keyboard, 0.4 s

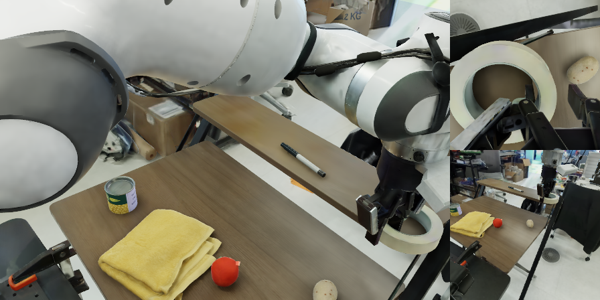R 255 491 485, -2 100 1, -88 -2 -48, 43. Camera 638, 0 56 83, 100 0 0

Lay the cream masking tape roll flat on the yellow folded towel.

> r2 x40
